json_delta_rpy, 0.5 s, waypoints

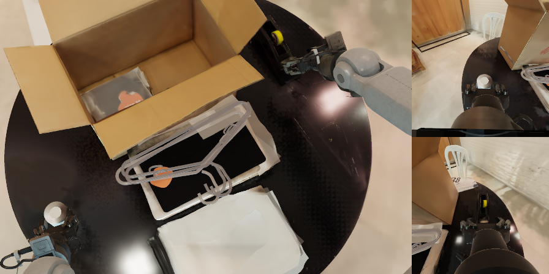R 661 -512 113, 64 0 -77, 0 -100 0, 89. L 571 248 74, 70 -10 -71, -14 -99 0, 58. Camera 142 51 1294, 33 -18 -93, -47 -88 0

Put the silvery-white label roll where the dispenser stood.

{"right": {"position": {"x": -67.3, "y": -10.6, "z": 18.6}, "rotation": {"roll": 0.1, "pitch": 0.1, "yaw": -0.1}, "grip": 1.00}, "left": {"position": {"x": 81.9, "y": 5.0, "z": 1.7}, "rotation": {"roll": 0.1, "pitch": -0.3, "yaw": 0.3}, "grip": 0.19}}
